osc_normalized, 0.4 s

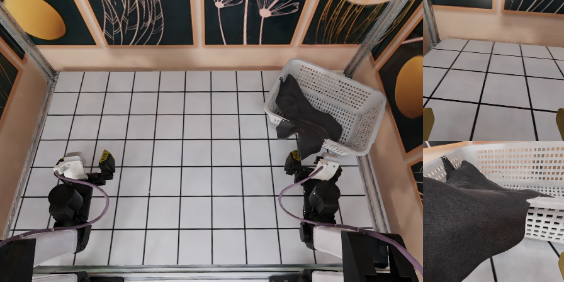R 358 -347 95, 96 -18 -23, -21 -97 -10, 93. L 361 321 111, 98 9 -17, 10 -99 4, 93. Camera 56 -39 865, 42 -1 -91, -1 -100 0

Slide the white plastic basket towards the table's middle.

[-0.055, -0.011, 0.163, 0.012, 0.018, 0.000, -0.30, -0.014, -0.045, 0.044, 0.109, 0.077, -0.108, -0.66]
